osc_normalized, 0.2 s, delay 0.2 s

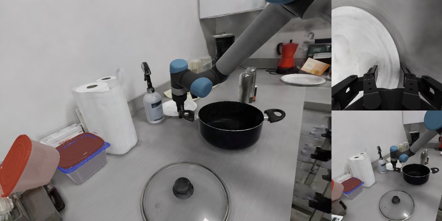R 781 -83 28, 24 -24 -94, -66 66 -34, 40. Camera 318 522 430, 61 -65 -45, -77 -63 -13

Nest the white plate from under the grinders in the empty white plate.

[-0.004, -0.004, 0.152, -0.052, -0.060, 0.000, 1.00]
